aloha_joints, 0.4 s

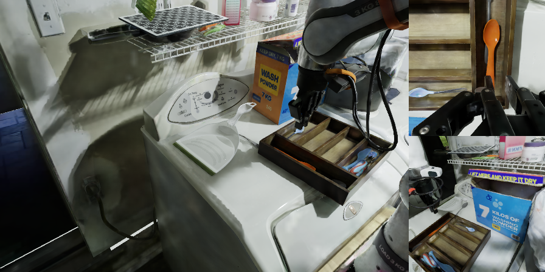R joints -5 -32 -5 -157 -4 125 -11, 347 -63 152, 0 0 -100, -8 100 0, 22. Camera -12 519 557, 67 -47 -58, -58 -82 0
[-0.096, -0.560, -0.083, -2.738, -0.071, 2.181, -0.196, 0.24]

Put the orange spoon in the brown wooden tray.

[-0.096, -0.561, -0.083, -2.738, -0.071, 2.180, -0.198, 0.24]
